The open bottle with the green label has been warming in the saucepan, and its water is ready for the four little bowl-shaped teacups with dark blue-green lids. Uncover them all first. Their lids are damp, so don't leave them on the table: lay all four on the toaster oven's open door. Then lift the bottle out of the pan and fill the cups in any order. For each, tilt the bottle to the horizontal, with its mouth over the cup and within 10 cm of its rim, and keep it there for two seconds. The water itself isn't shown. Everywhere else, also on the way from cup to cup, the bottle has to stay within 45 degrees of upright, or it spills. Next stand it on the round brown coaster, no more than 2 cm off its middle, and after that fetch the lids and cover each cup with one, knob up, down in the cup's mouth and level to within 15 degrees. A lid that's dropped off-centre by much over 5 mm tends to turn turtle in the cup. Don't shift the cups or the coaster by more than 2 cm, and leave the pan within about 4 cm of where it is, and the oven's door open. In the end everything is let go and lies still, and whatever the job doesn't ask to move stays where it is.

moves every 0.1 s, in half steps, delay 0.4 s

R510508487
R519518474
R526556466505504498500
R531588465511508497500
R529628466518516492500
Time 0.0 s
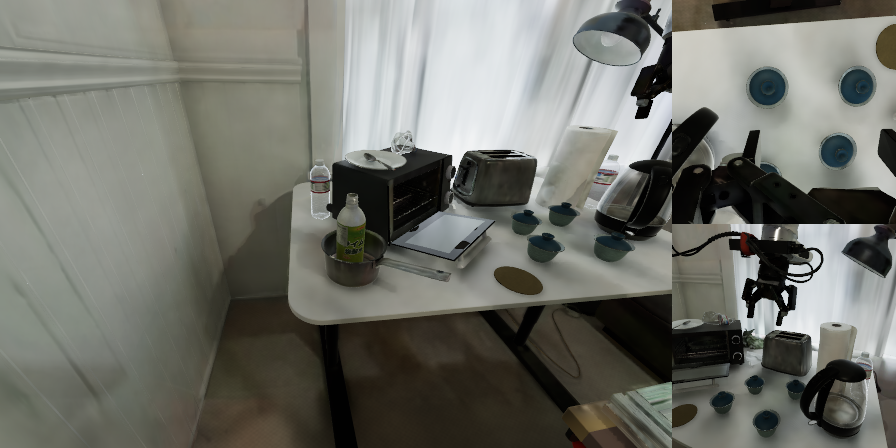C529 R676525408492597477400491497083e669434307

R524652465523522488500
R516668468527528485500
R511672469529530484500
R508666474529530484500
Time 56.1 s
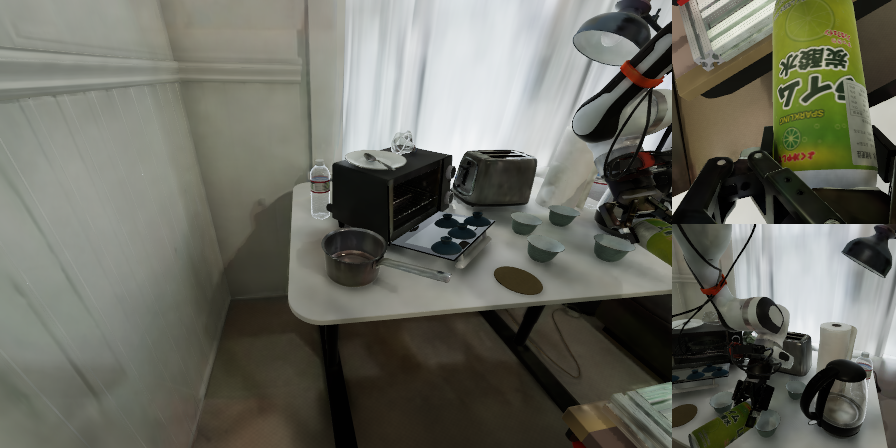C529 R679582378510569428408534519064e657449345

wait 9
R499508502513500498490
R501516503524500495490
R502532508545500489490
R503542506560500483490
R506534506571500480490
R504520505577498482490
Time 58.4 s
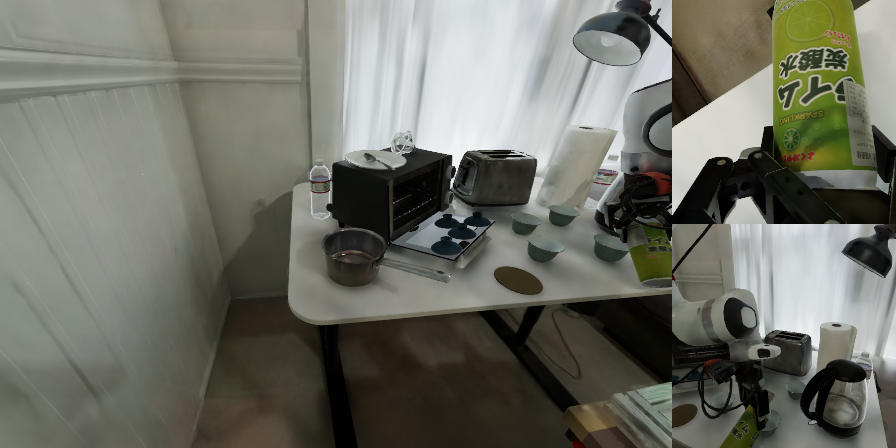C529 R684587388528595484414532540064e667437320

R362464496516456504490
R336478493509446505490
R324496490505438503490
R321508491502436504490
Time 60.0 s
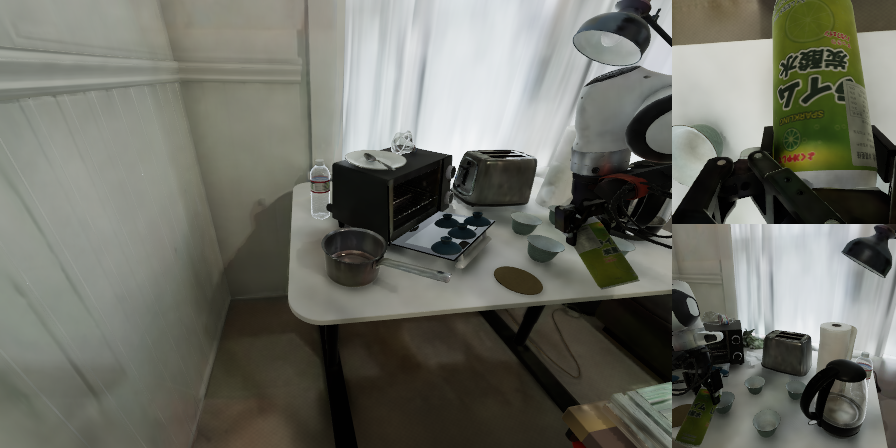C529 R644585381530594487405529491064e659436317

R492486507449496485490
R493490508459496488490
R495498509473496491490
R496504507484498496490
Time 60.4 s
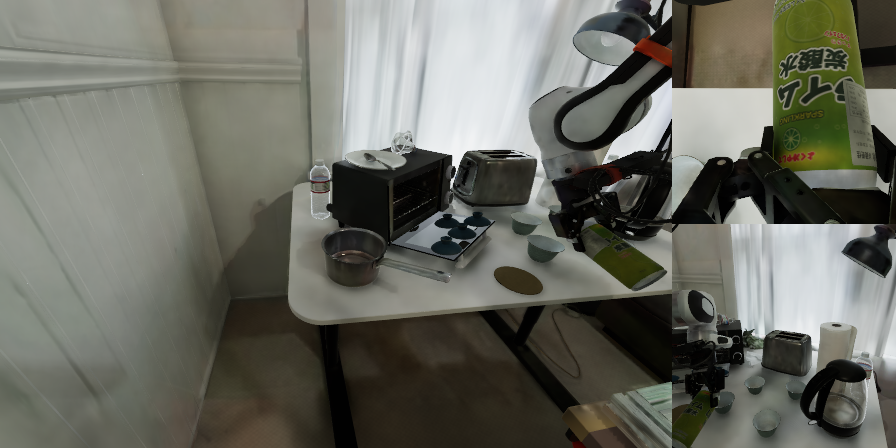C529 R645583377540580456409534478064e649442330

R496508507492498498490
R497508505
R498506503
R498506503
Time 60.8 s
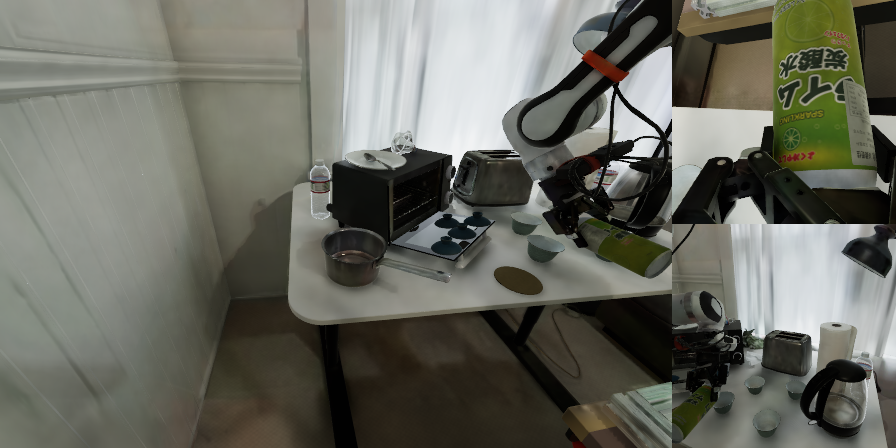C529 R645581378545570444411535472064e644447337

R499506502
R499506502
R500504500
R500502500
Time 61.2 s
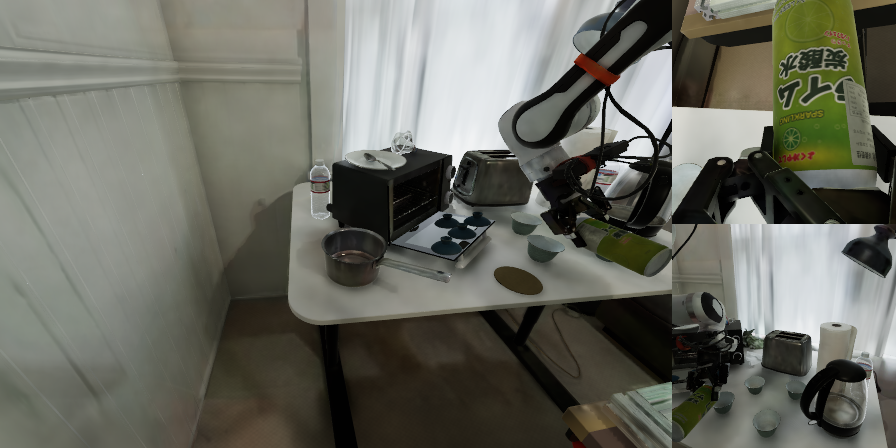C529 R644581378545569444411535471064e643448339

hold
hold
hold
hold
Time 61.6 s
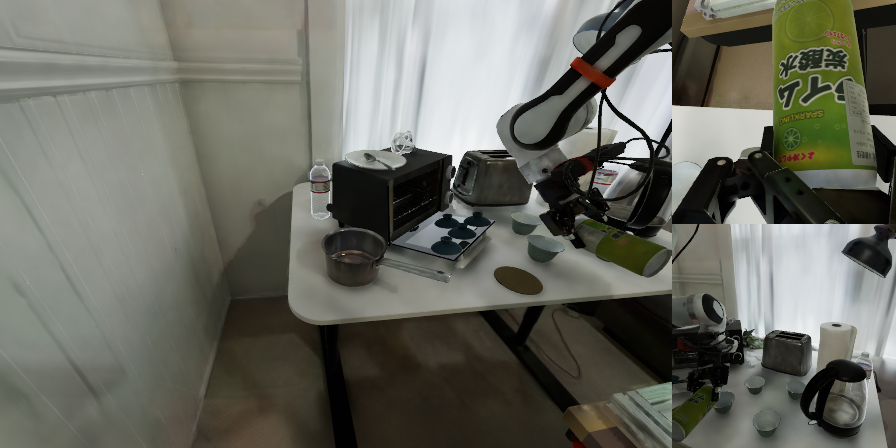C529 R644582378546568443411535470064e642448339

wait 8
R499508502511500504490
R498518503523500508490
R498534508545500514490
R500544509561502518490
R504532509573500521490
R506516510578498521490
R500486512581498523490
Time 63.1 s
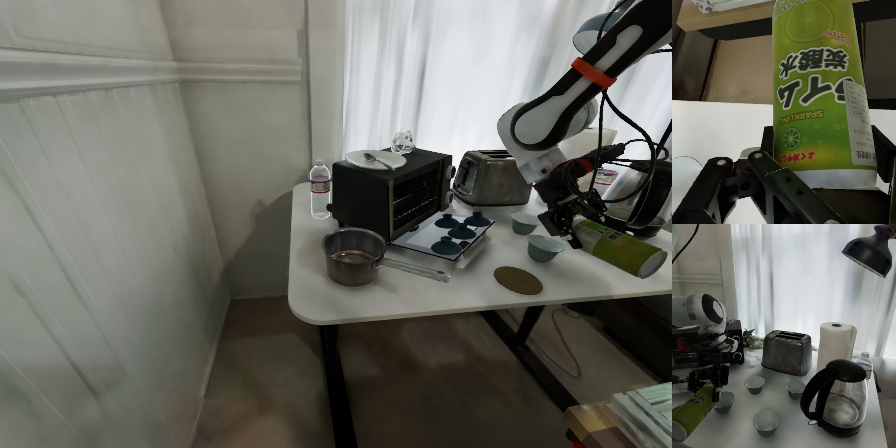C529 R643585380543574448410533473064e644447337

R493464512582498526490
R487450515578498528490
R482446515576498529490
R489434519562484528490
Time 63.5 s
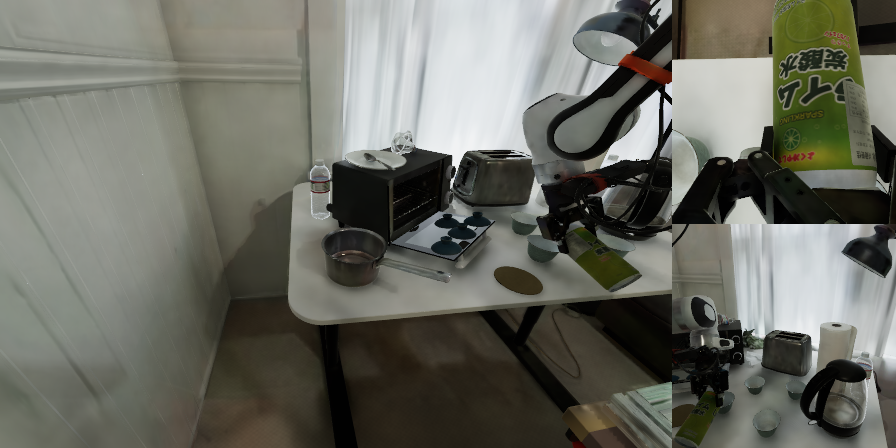C529 R643590385536590477407533485064e651441328

R495424520547472527490
R507422541529456521490
R517424563516444516490
R523444582508434509490
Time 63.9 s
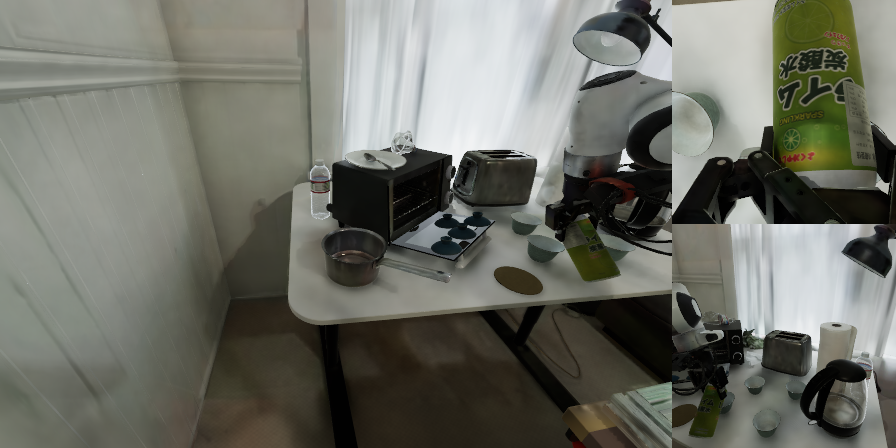C529 R643584391527595514404528494064e662435314

R528464594505428507490
R518484586503438506490
R508498576502446504490
R501508567502454501490
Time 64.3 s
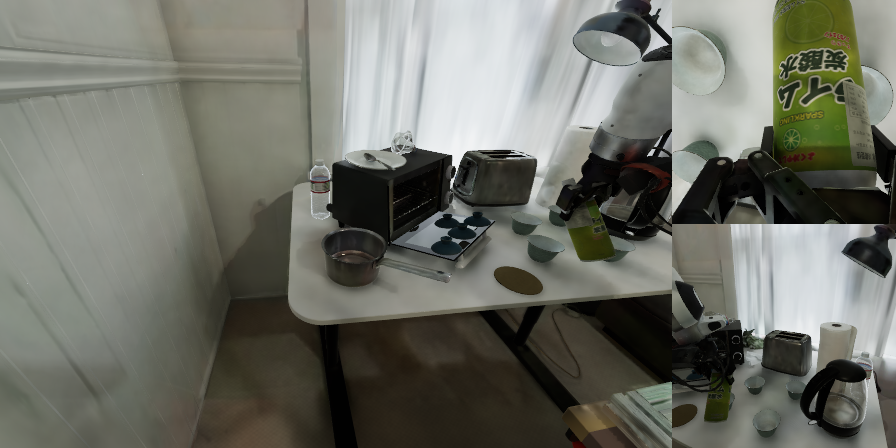C529 R646572400515595529406522475064e670434305

R496512564502458501490
R497514563503462499490
R500516562504466498490
R501516560504468498490
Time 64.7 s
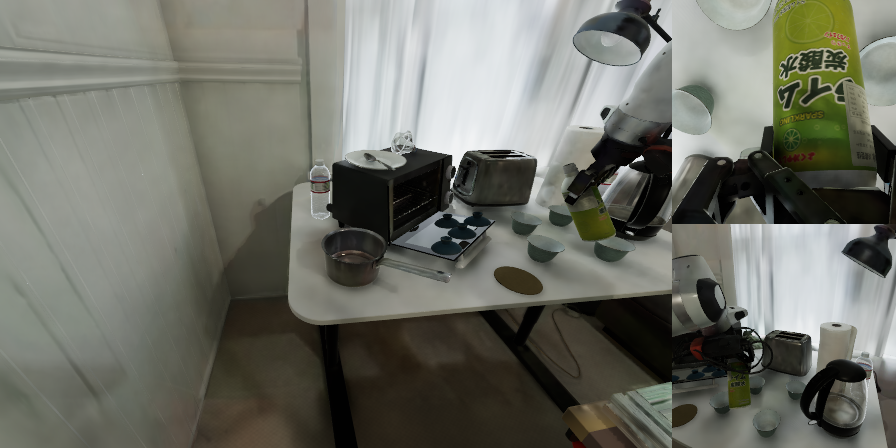C529 R652569410504595532415520451064e673434308

R503514559506468497490
R505514560506470497490
R509516558507472495490
R510516556508474493490
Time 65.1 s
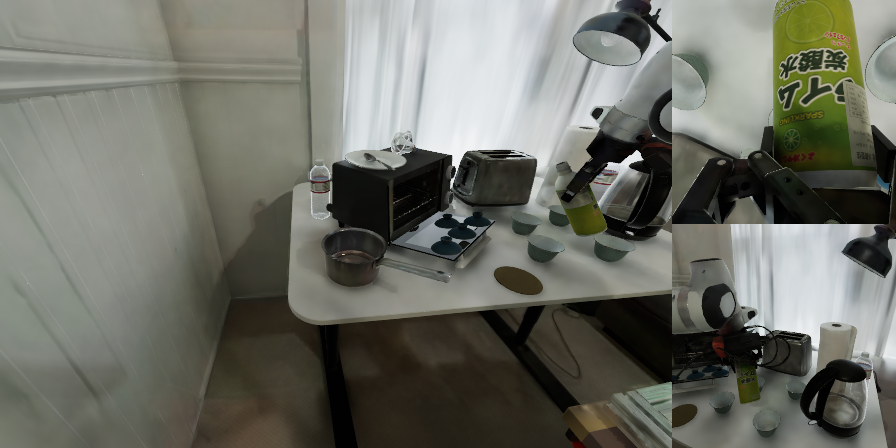C529 R652570417497595530423517438064e670435314

R514518556508474491490
R518532561507470488490
R520544566505464487490
R525558558500464479490
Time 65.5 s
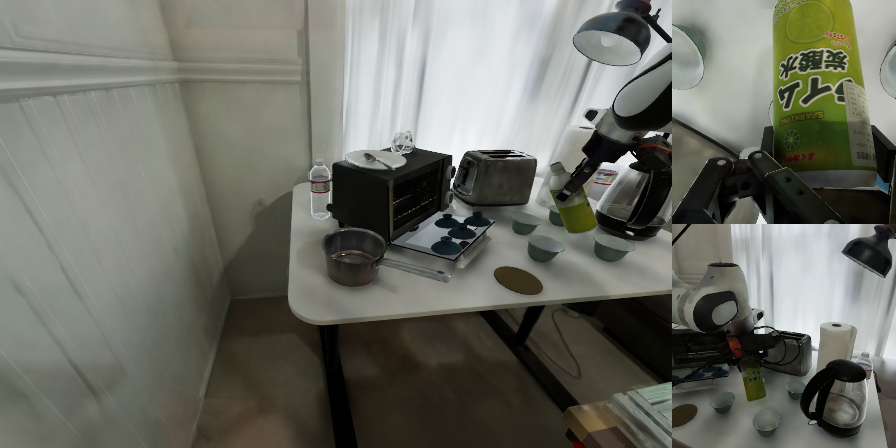C529 R652572421491595529430515430064e665436318

R530566549496464475490
R532560532494474467490
R531548522494484462490
R531538515492490457490
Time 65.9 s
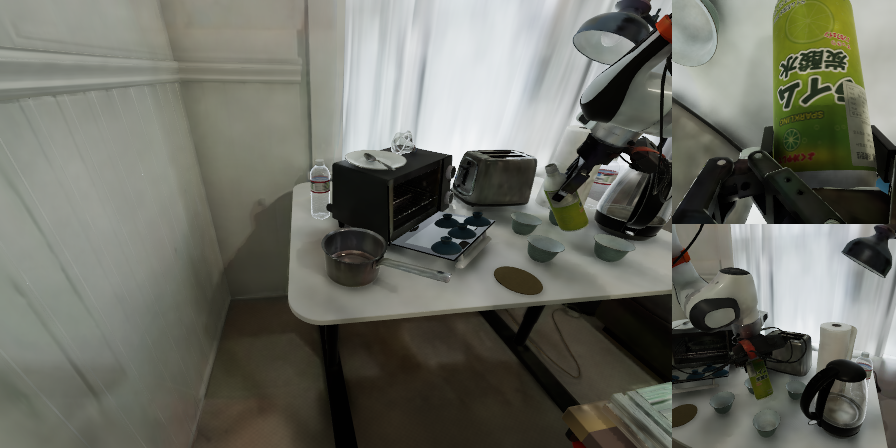C529 R653575428488594531441518421064e657438325

R532530513493496455490
R530526512494498453490
R532524513494498453490
R533522514495498451490
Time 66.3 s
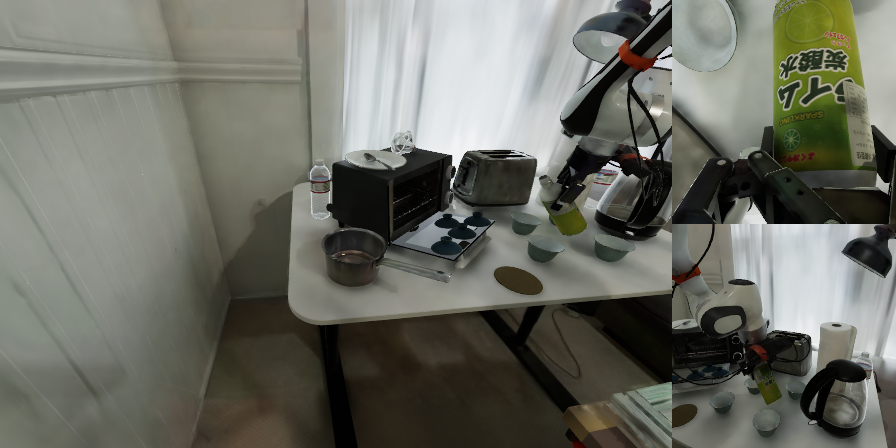C529 R657584430499597525455522414064e647444333

R536520518496498450490
R535512520496500450490
R534504521497498448490
R533490523497498448490
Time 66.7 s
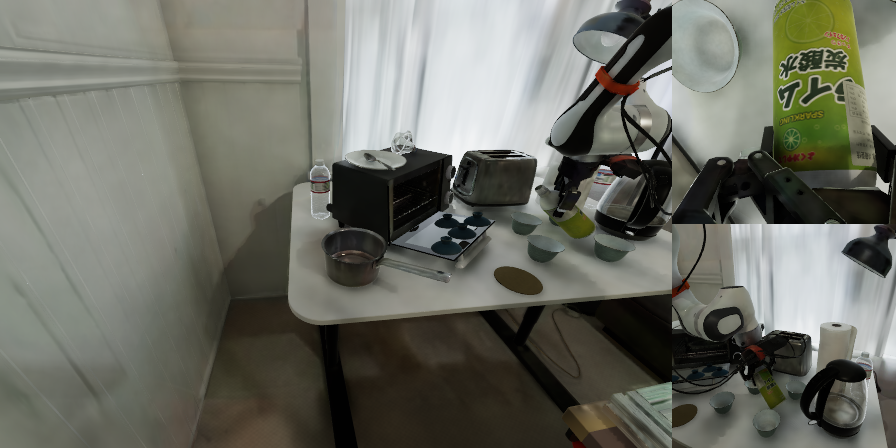C529 R660588429516597520460525412064e635449334

R531480522497498448490
R528468523500498447490
R526462524500496447490
R524456523500496447490
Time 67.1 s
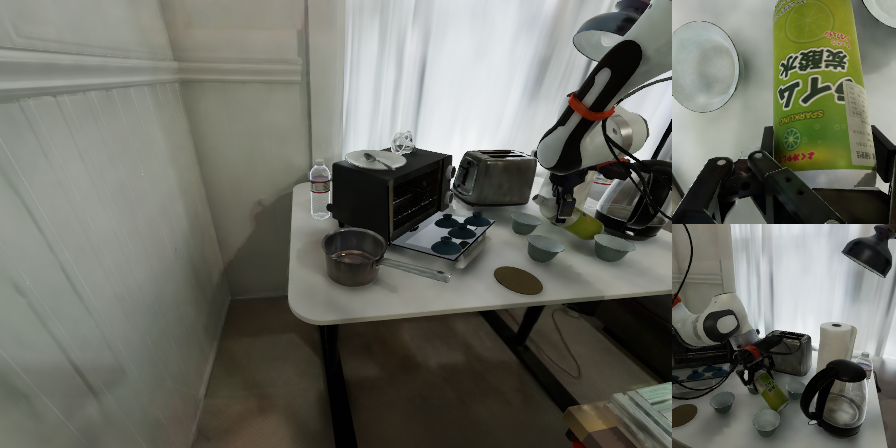C529 R663591428535593514465527410064e621456333

R523452524498496446490
R520450525499496449490
R517450526502496453490
R515458527504496465490
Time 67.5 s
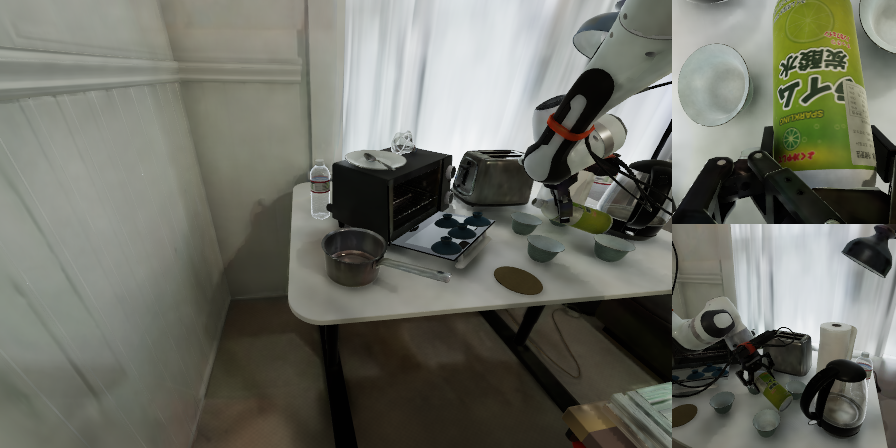C529 R665589427553584510471529409064e609465329

R512466523505496475490
R511472522507496483490
R510474519507498488490
R506474517506498490490
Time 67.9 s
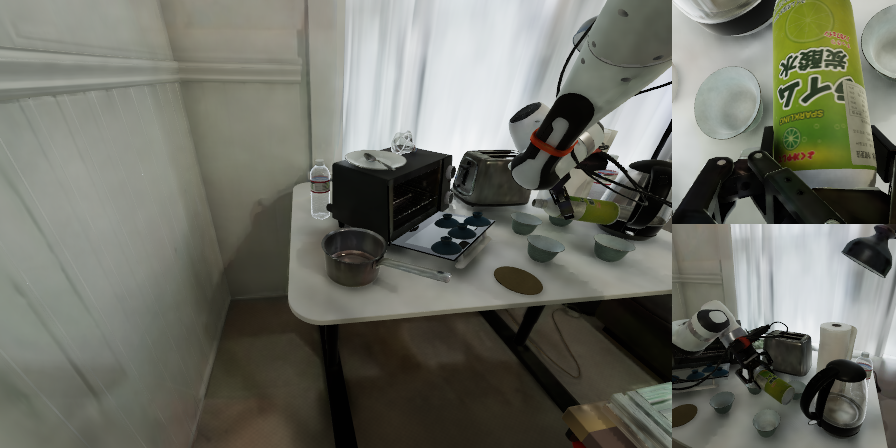C529 R666586427566575508477530407064e602472327

R504476518506498490490
R501480514505498491490
R498488508504498493490
R499494502
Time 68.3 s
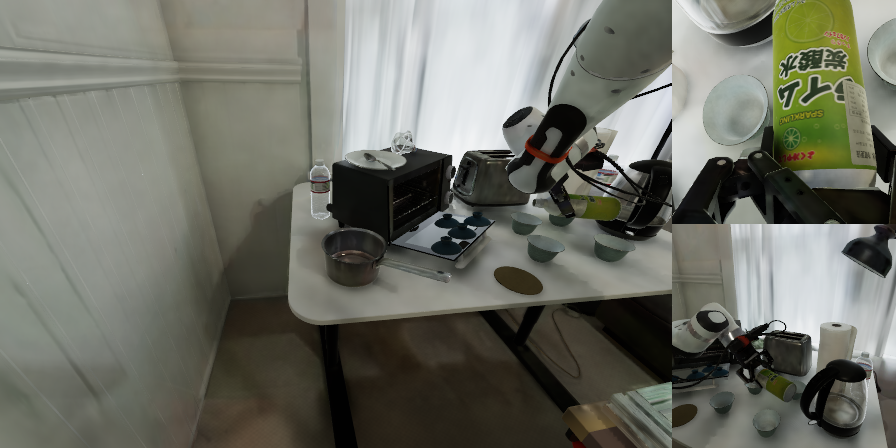C529 R667585428569572508479531407064e599476326

hold
hold
R504502498
hold
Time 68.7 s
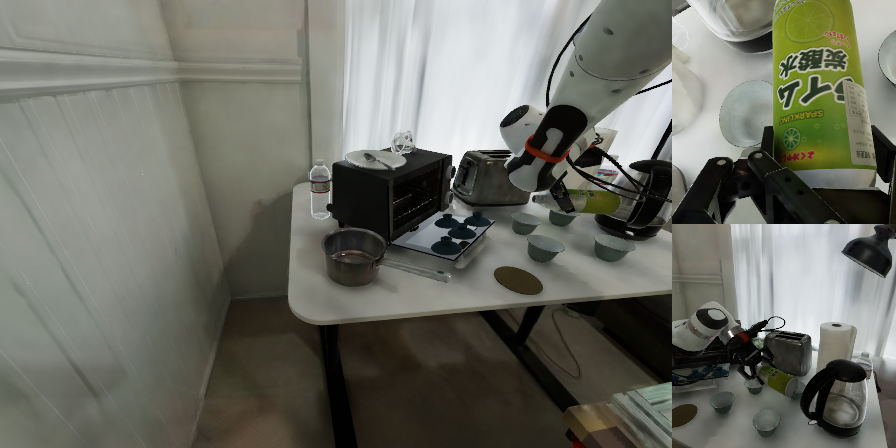C529 R667582431572569510481534408064e598477325

hold
hold
hold
hold
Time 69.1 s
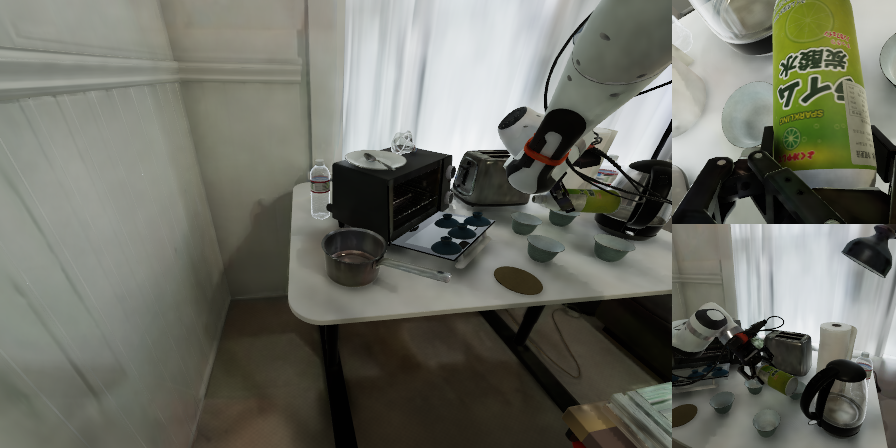C529 R667582430573568511482535408064e598477325

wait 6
R496510502502500513490
R495518502505500524490
R492526502506498533490
R486534501508498543490
R480538498507498548490
R476538498508498551490
R473534499508498551490
R470528499508498551490
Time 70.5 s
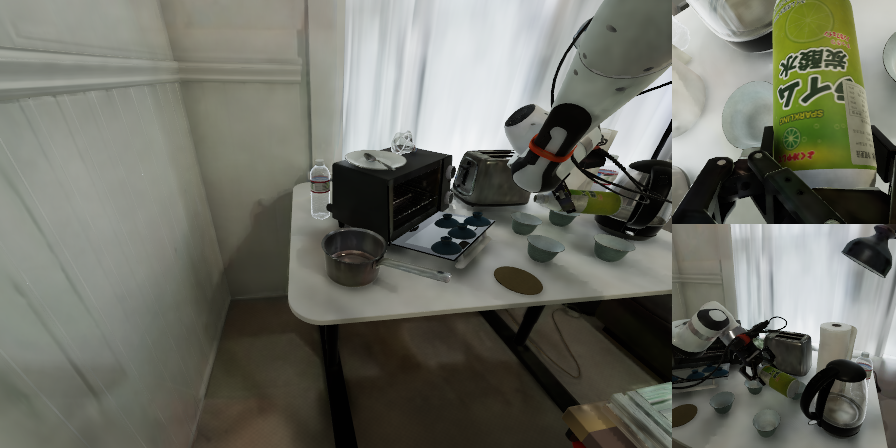C529 R669584431567573513478536409064e601473327

R468516500508498551490
R465506501509496549490
R464494503509496549490
R462484502511496550490
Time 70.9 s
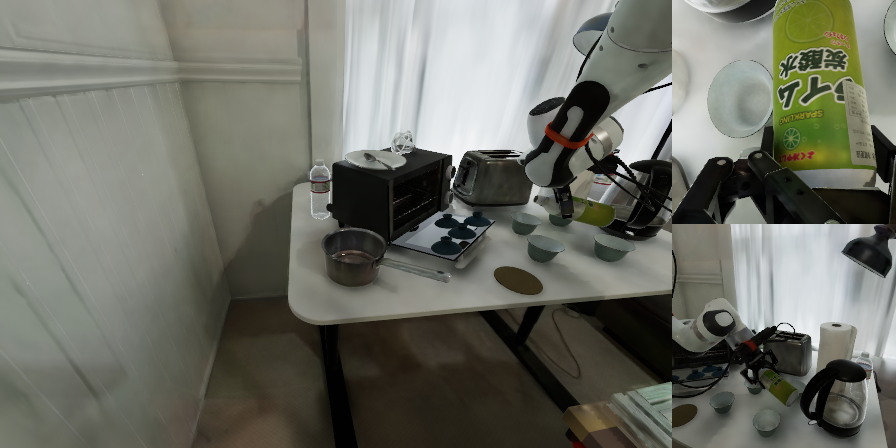C529 R668588431554583515472535411064e609466331

R462476502511496550490
R464472503512496548490
R465468501512496548490
R465466501513496546490
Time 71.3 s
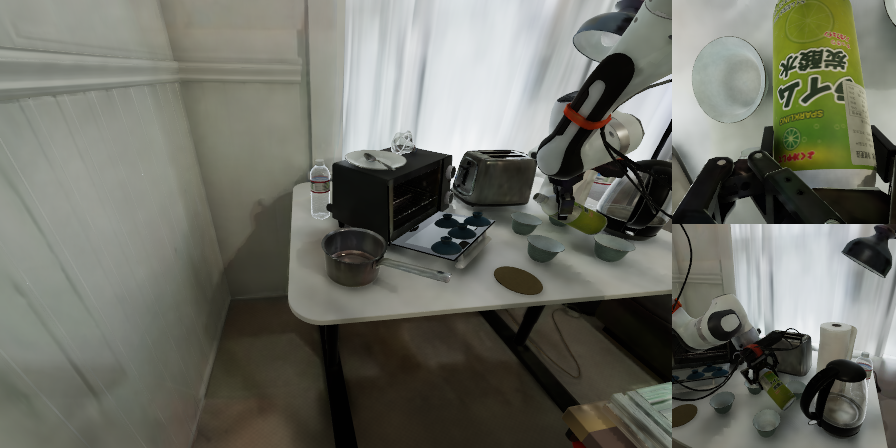C529 R665589432536591518465532412064e622456335

R467466502512496544490
R469466503513496542490
R469458501511494541490
R473448499508492539490
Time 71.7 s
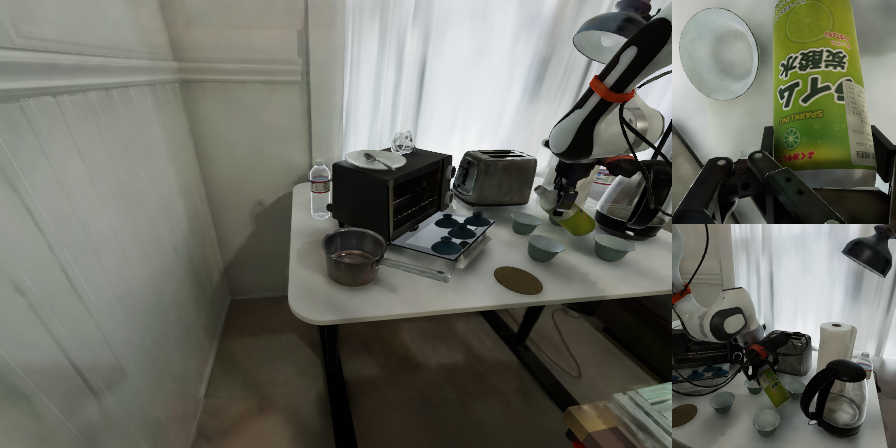C529 R661587433512597523458526413064e640447336

R473432491504488534490
R469416485498484531490
R456400468497480530490
R444390452494476531490
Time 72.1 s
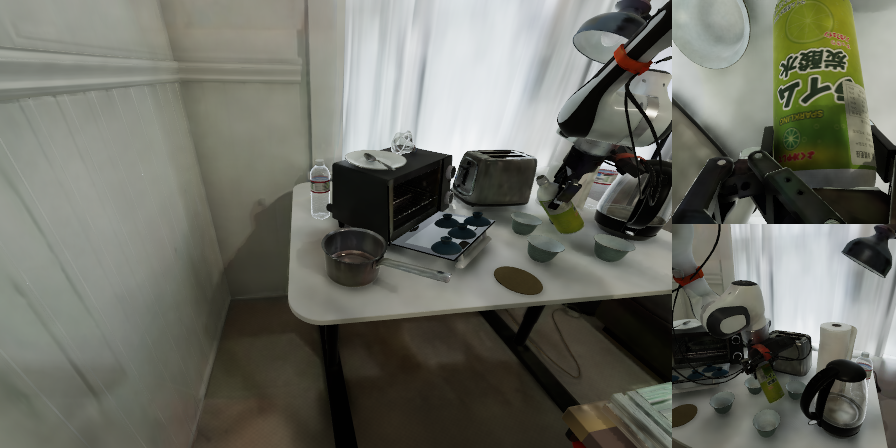C529 R657582434494596527454521414064e651443334

R428406420493470533490
R418424394490466534490
R406458366491462536490
R396482354493460537490
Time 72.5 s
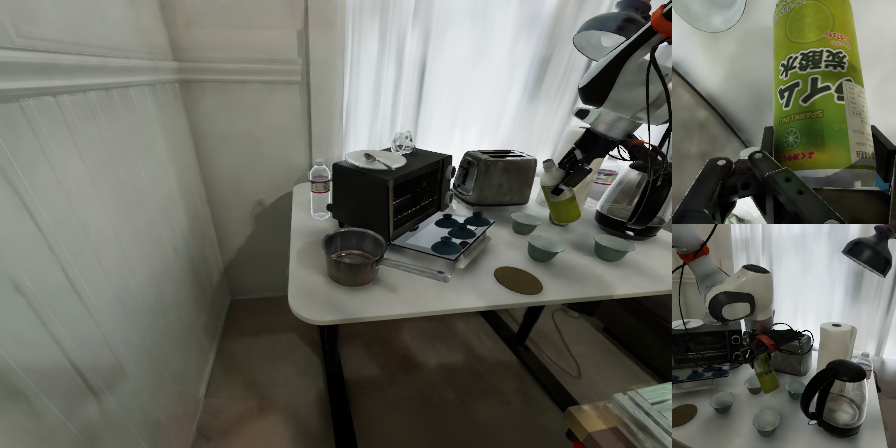C529 R652568432476594525457513411064e661438324

R388498349496458539490
R379504349497458542490
R379504352500458541490
R380502354502460540490
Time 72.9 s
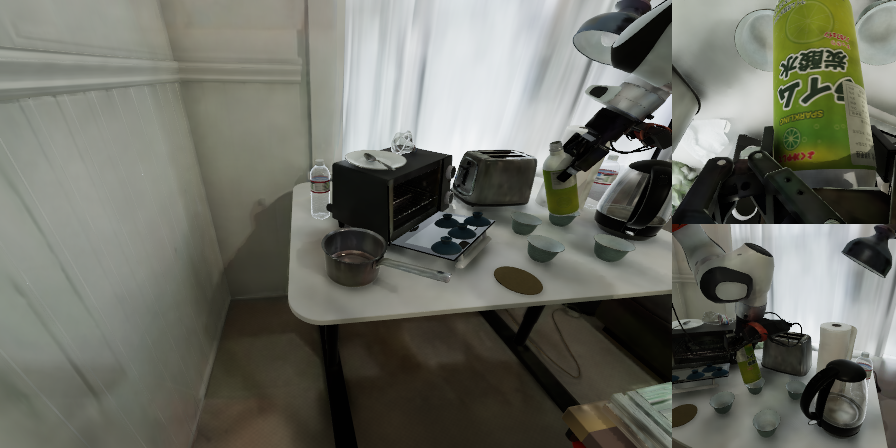C529 R639559417457589514472502404064e669435312

R390514365503464539490
R397528373504466537490
R418554401506472531490
R438574426506476526490
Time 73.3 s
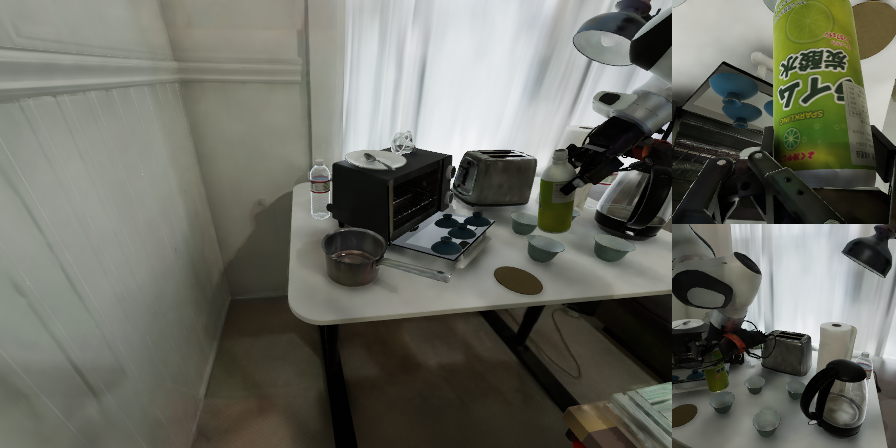C529 R622560395439580501494496400064e673434305

R463588460505482519490
R478596485504486514490
R491588504502492508490
R496578516
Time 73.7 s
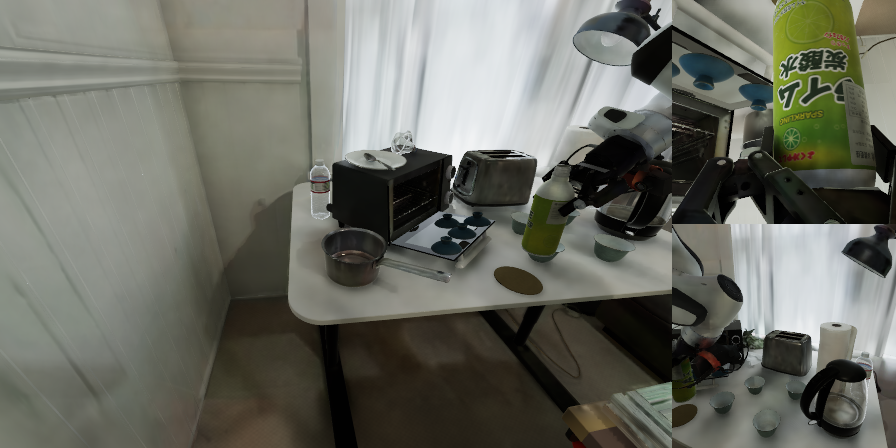C529 R608564378428568491511498401064e673434305

R496562523
R496550523
R495534520
R495524518
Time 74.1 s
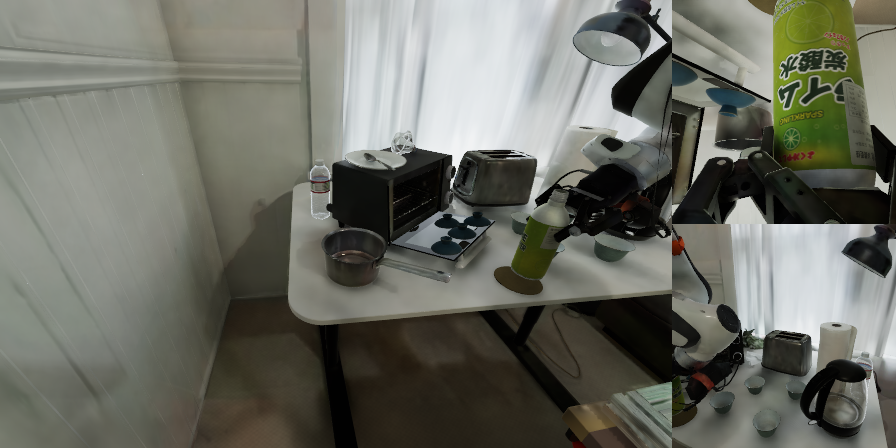C529 R606573373424564487516499401064e667435313

R496516516
R494512515
R495512513
R495512513
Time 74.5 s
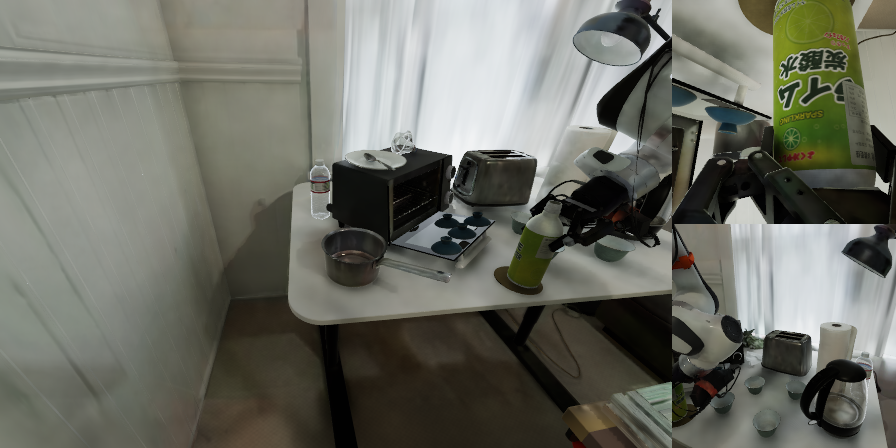C529 R606579374425564486517499402064e661436320

R497512510
R500512509
R500508504
R501504503
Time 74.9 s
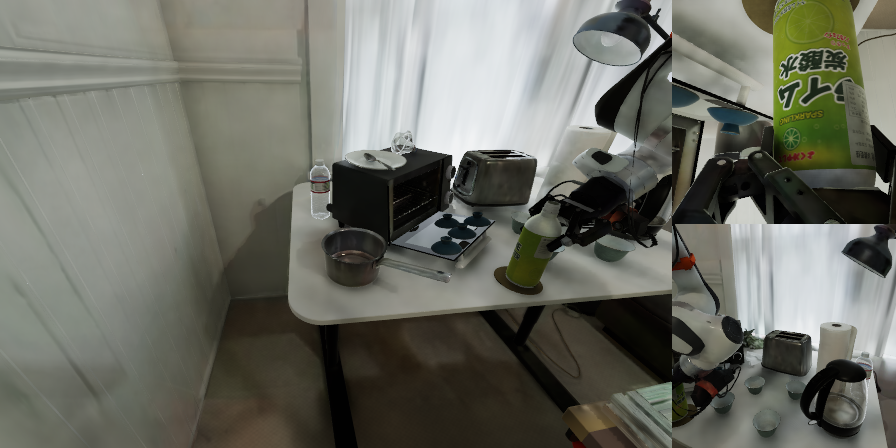C529 R605579375424564487517500401064e660437320

hold
hold
hold
hold
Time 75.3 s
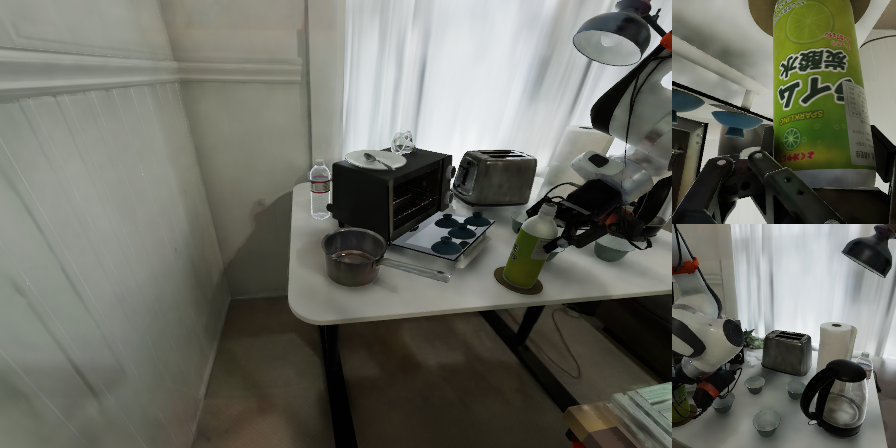C529 R605581376424564487517500401064e658437323

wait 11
R501496498500500500520
R501496498500500500520
R501496498500500500520
R501498498501500498513
R522482501
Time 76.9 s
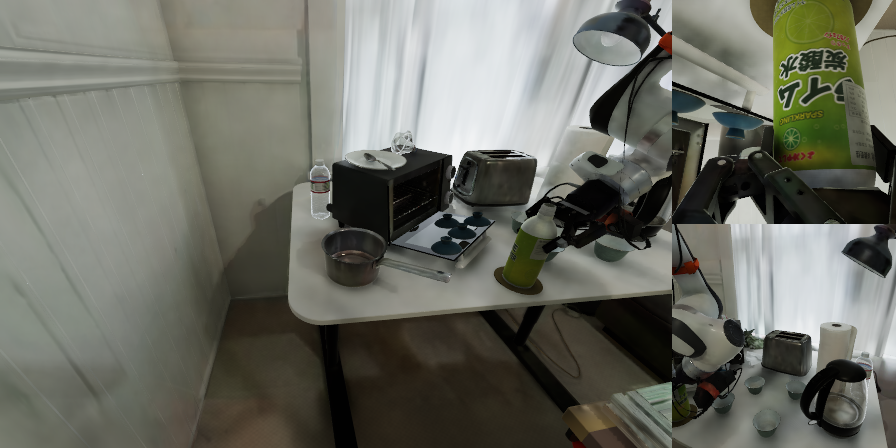C529 R605581376424564487517500401064e657438323

R544464507
R577434523498502496500
R597408539496506495500
R585402562493518489500
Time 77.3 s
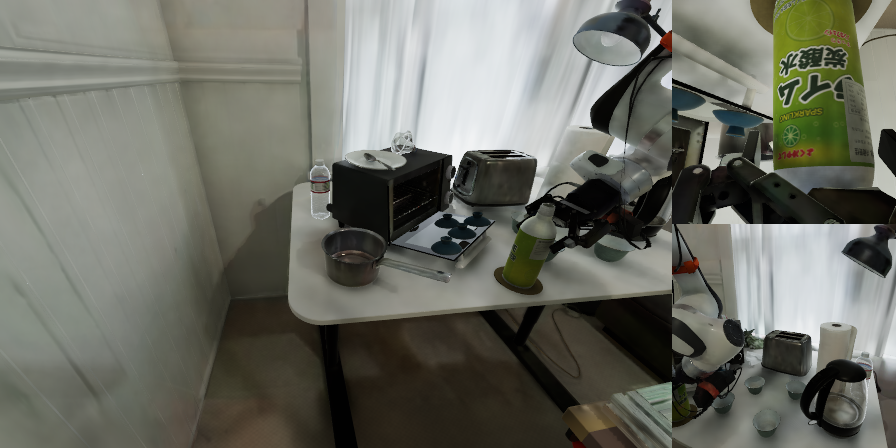C529 R605580376424563488517501401084e659437322

R561406576491530483500
R517432592485540473500
R486458607481548464500
R446484600476554457500
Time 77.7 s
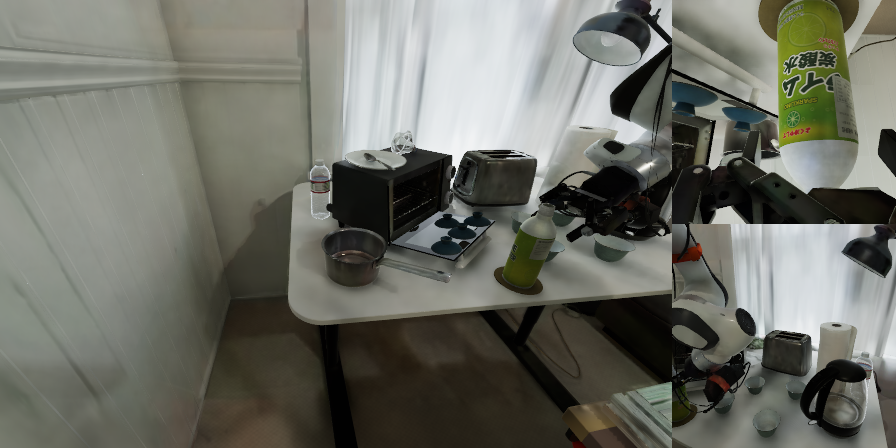C529 R617572381426566488515499401083e667435315

R421500591475558451500
R416512563477550455500
R424518542480542461500
R436522528484538468500
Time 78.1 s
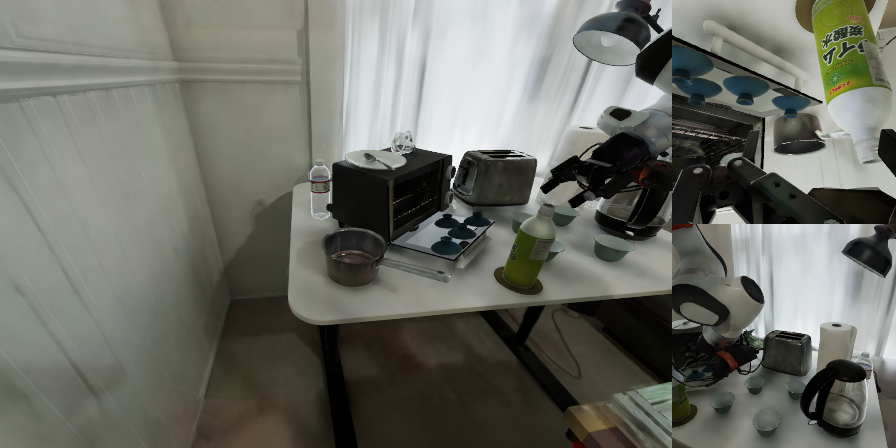C529 R619562393431572499494493400083e673434307

R447522525484536471500
R447520521486534472500
R444516514486534472500
R440516509486534472500
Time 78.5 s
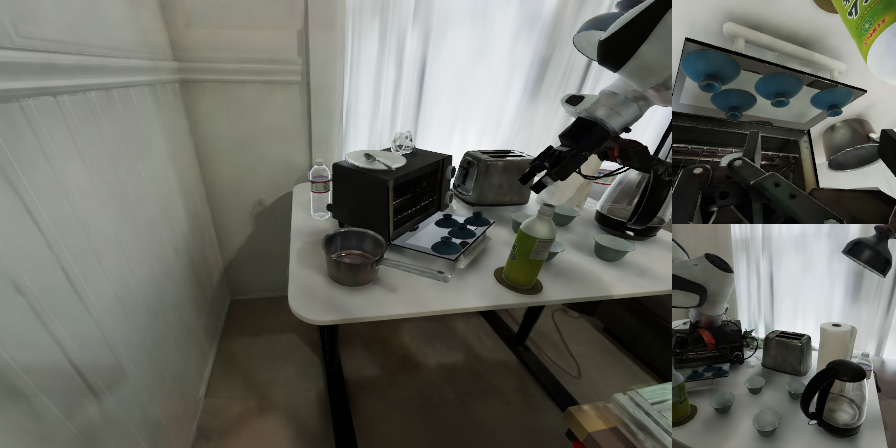C529 R606560400447585506465485407083e668434308

R436516508488534473500
R437518506488534473500
R438520504488534473500
R439522502488536473500
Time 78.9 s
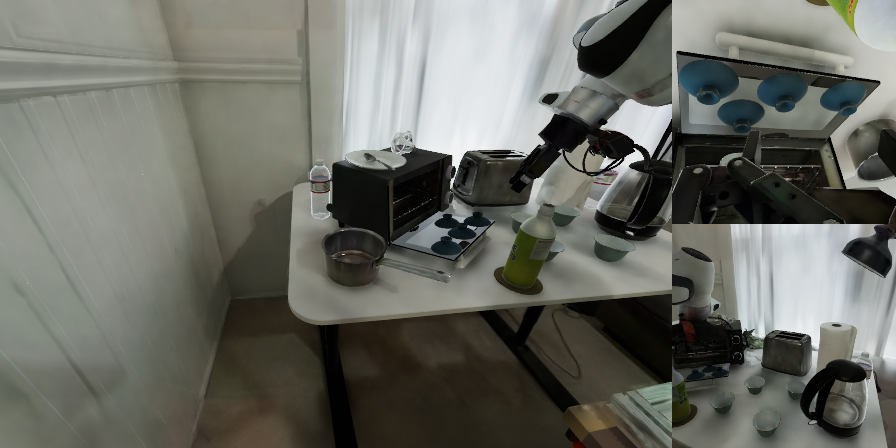C529 R599560400459591508449484416083e664434309

R438524500488536473500
R423534491482544467500
R404544483479554460500
R396570480474560456500
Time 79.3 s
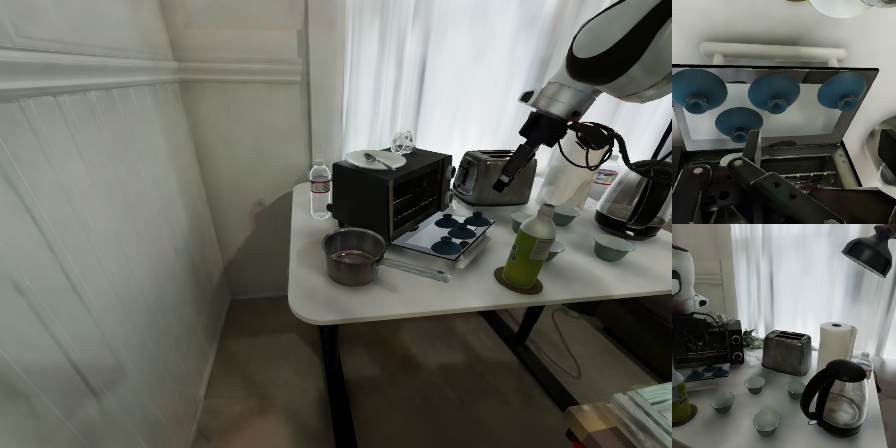C529 R591560398472596509434487426083e660434310

R391596482474562453500
R411620491476556457500
R430636502480550459500
R453632510485534469500
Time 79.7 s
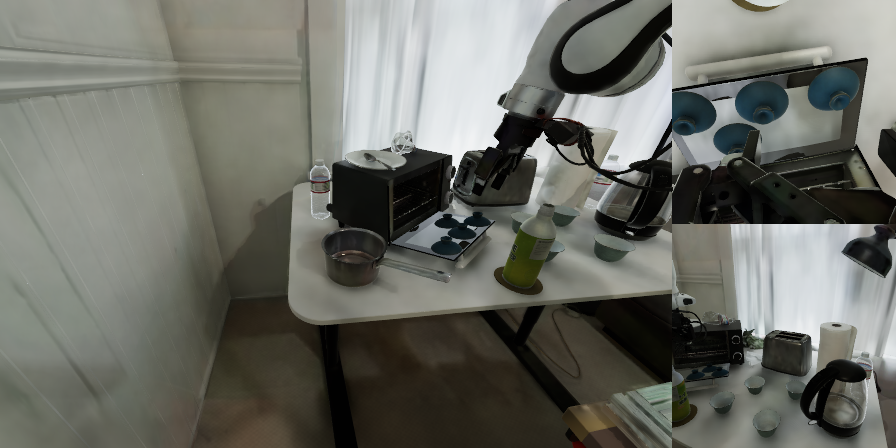C529 R580562393489599505417493445083e652437315

R470622513492522477500
R481596512494512485500
R486574508497506489500
R486548508499504493500
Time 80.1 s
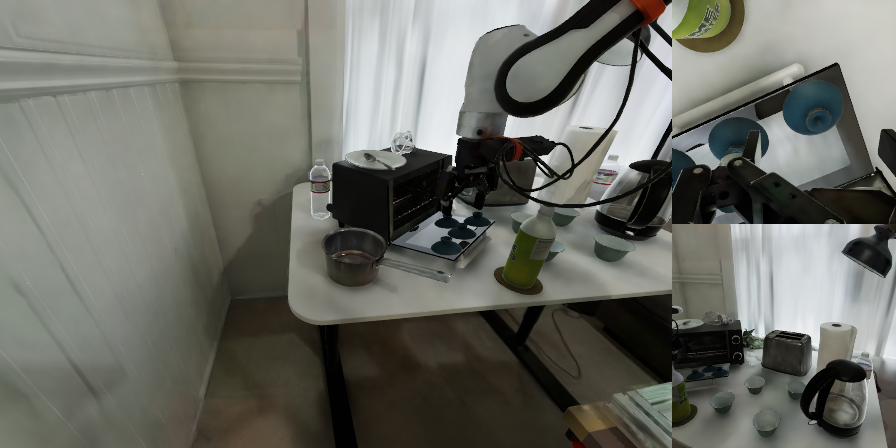C529 R570577390505600495405504468083e639443325

R488532509
R488524509
R489522507
R490522506
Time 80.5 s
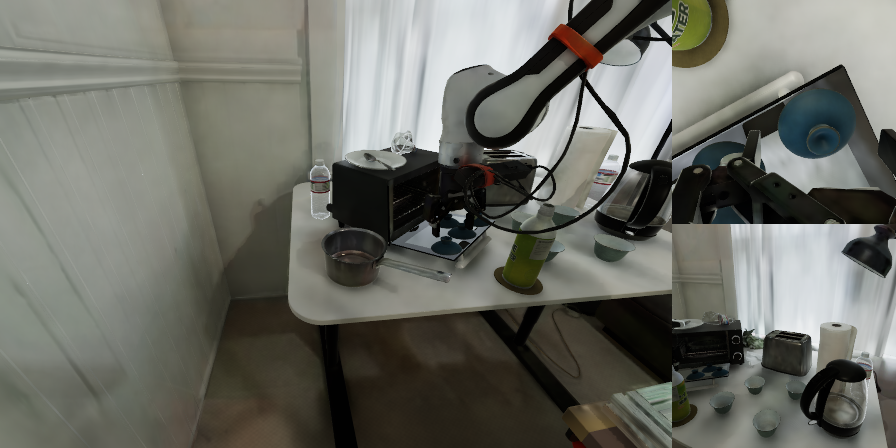C529 R569587390510599491404507473083e632448332

R490522506
R491522504
R492518502
R493510501
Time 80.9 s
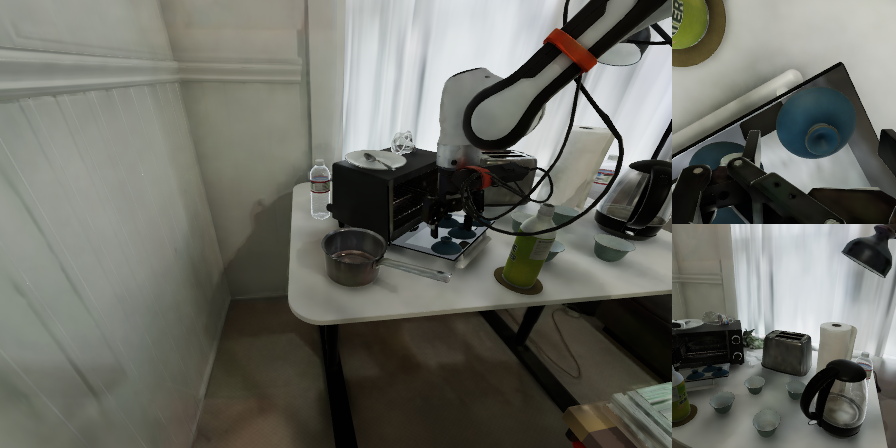C529 R569587391510599492404507473083e631450333

R496502500
R498496499
R501494498
R502494497
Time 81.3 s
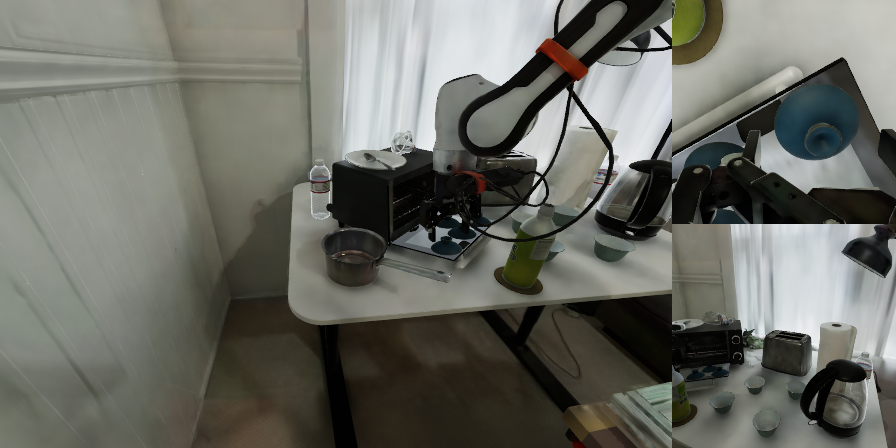C529 R568591392512599492404509474083e629451334

R504496498
R504496498
R504496498
R504496498
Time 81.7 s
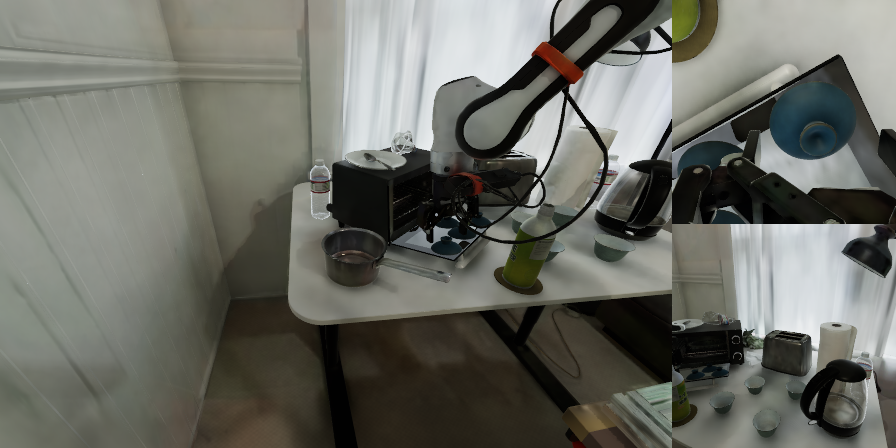C529 R567591392512599492404509473083e629452334

R504496498
R504496498
R504496498
R504496498
R505498496
R505498496
R505500496
R504500498
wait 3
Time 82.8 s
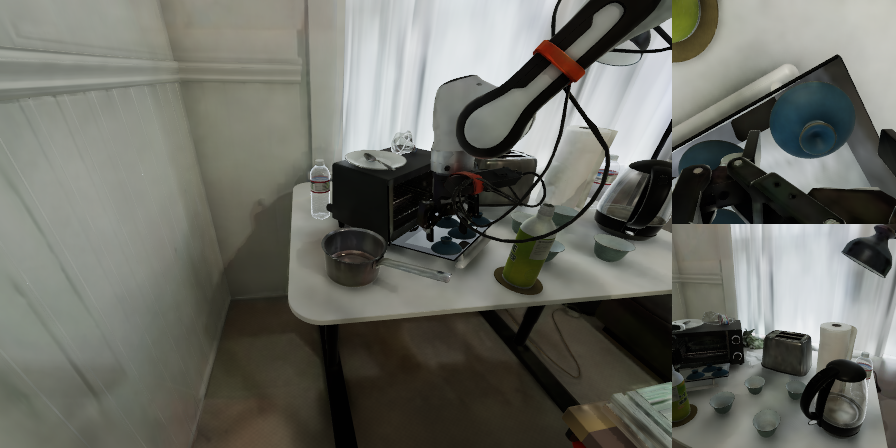C529 R567590392512599492404509474083e629451334

hold
R500502500500498500460
R503504499500498500460
R503504499500500500460
R502504501500500500460
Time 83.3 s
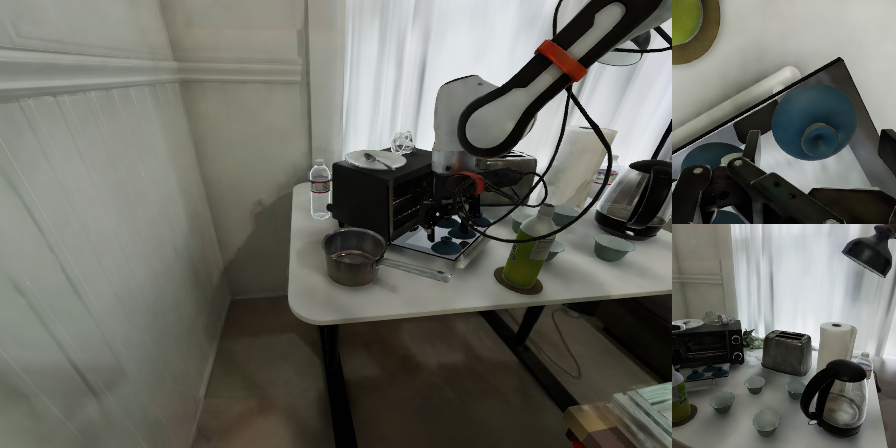C529 R568590391512599492404509474083e629451334

R499502502502500501460
R499502502502500501460
R499502502502500501460
R499502502502500501464
